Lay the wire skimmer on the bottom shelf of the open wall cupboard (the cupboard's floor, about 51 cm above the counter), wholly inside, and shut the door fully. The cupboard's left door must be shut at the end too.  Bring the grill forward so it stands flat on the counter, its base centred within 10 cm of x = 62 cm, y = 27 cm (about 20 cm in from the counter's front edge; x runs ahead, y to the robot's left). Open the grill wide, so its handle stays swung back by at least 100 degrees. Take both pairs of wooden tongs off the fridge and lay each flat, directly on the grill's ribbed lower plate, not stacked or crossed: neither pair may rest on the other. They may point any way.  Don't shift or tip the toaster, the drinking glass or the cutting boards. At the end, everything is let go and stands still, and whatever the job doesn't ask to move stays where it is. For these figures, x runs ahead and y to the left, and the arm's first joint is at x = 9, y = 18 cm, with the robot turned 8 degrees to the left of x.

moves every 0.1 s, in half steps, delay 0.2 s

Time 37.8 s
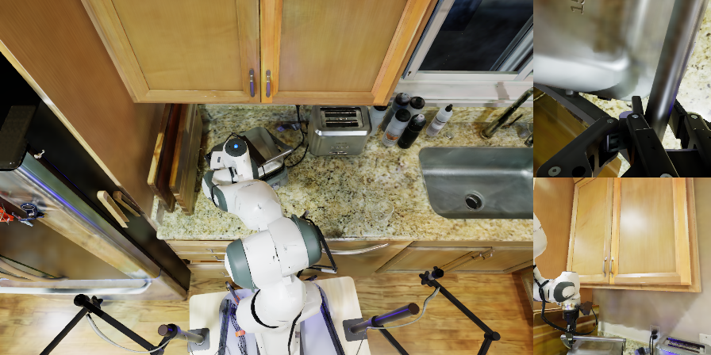C562 R465808410491597520561522424023e499686300

R522506494506516499490
R519526489505522501490
R516516495507518500490
R513500502506512499490
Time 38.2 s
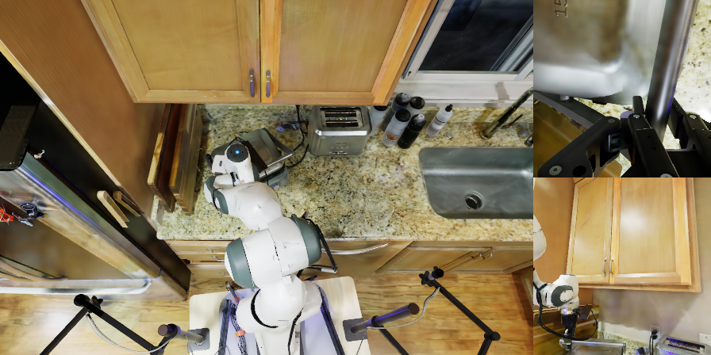C562 R466813408491597521554522419021e499686300

R511492503505508497490
R511492503503506498490
R511492503503506498490
R511492503503506498490
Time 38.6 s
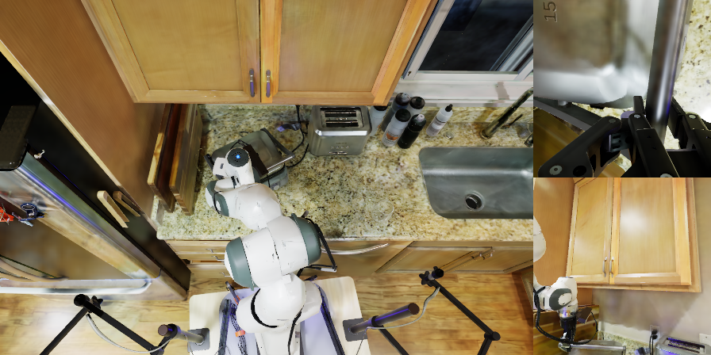C562 R466813407492597522552523418021e499686300

R511492503503504498490
R509492504
R509494504
R509494504
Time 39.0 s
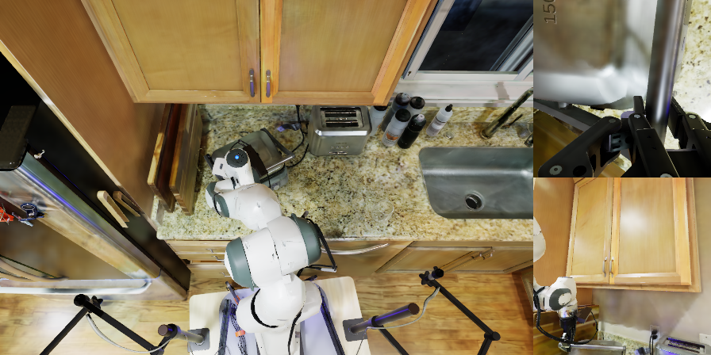C562 R466813407493597523551523417021e499686300

R509494504
R509494504
R509494504
R509492504502500499530
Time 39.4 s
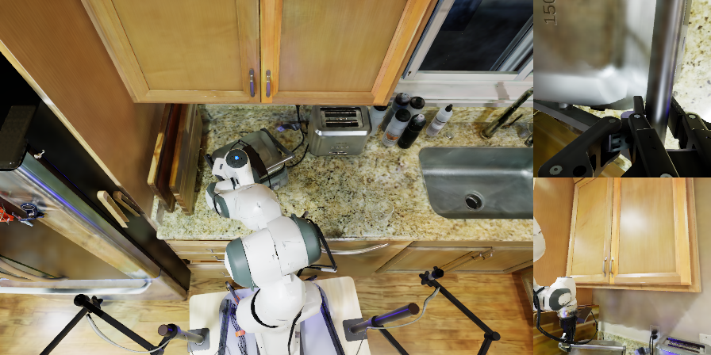C562 R466813407493597523551523417021e499686300

R509492504502500499530
R509492504502500499530
R502496499500498500523
R494478490500496500515
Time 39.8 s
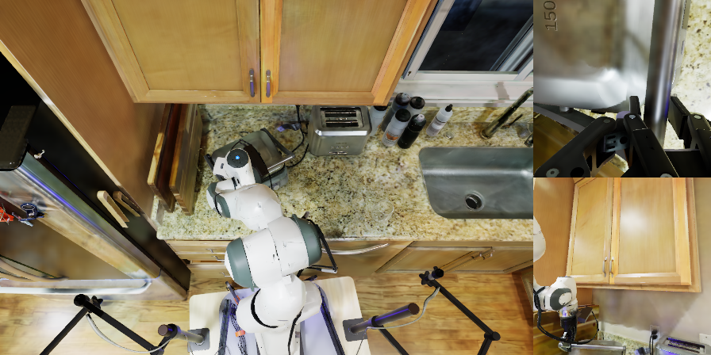C562 R469812409494597524550524417037e500686299

R496458486500496500506
R511446491
R526442493501498497500
R552456508502500496500
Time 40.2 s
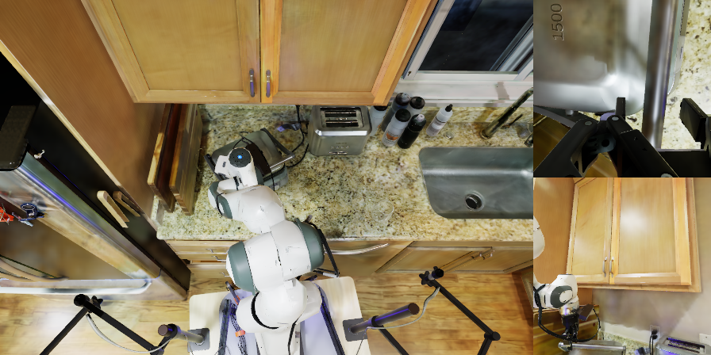C562 R470806409493596526549526417051e501685295

R572472519504500495500
R601490539508500493500
R622502554512500493500
R635508572515502491500
